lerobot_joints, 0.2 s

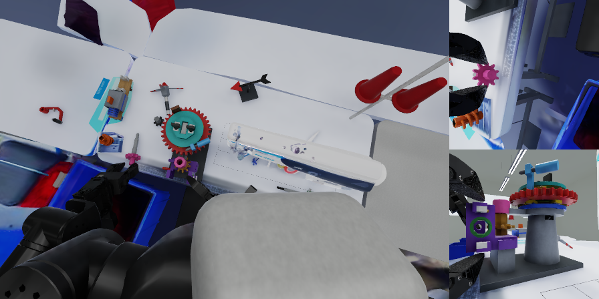R joints 17 -18 55 -95 -80 1 23, 179 196 95, 48 88 0, 0 0 -100, 88. L joints -105 150 -144 -139 -119 -32 -18, 169 430 56, 52 12 -84, -22 97 0, 36. Camera 149 58 863, 20 5 -98, 24 -97 0
{"right_j1.pos": 17.0, "right_j2.pos": -17.6, "right_j3.pos": 54.9, "right_j4.pos": -95.1, "right_j5.pos": -80.5, "right_j6.pos": 1.4, "right_j7.pos": 23.0, "right_grip.pos": 95, "left_j1.pos": -104.5, "left_j2.pos": 150.2, "left_j3.pos": -144.0, "left_j4.pos": -138.7, "left_j5.pos": -119.1, "left_j6.pos": -32.0, "left_j7.pos": -18.2, "left_grip.pos": 39}

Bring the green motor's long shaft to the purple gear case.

{"right_j1.pos": 17.0, "right_j2.pos": -17.6, "right_j3.pos": 54.9, "right_j4.pos": -95.1, "right_j5.pos": -80.5, "right_j6.pos": 1.4, "right_j7.pos": 23.0, "right_grip.pos": 95, "left_j1.pos": -106.6, "left_j2.pos": 149.1, "left_j3.pos": -145.5, "left_j4.pos": -136.9, "left_j5.pos": -119.4, "left_j6.pos": -32.2, "left_j7.pos": -18.6, "left_grip.pos": 40}
